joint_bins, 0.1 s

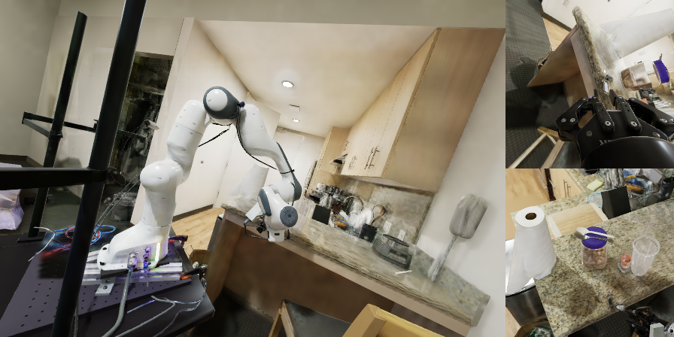R joints -38 8 -3 -137 71 111 -23, 477 -140 19, 54 69 -47, 65 1 76, 29. Camera -208 -668 344, 68 73 -8, 71 -63 30

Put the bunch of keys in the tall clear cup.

125 132 127 126 137 121 107 69
